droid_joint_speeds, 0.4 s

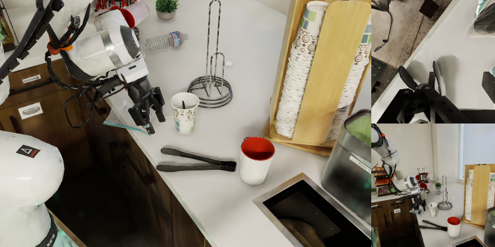R joints 27 13 -7 -137 -36 137 122, 455 87 72, 3 -44 -90, 95 28 -11, 65. Camera -74 -494 768, 56 50 -66, 66 -75 0

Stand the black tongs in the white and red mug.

[0.00, 0.00, -0.03, -0.08, -0.24, 0.04, -0.08, 0.27]
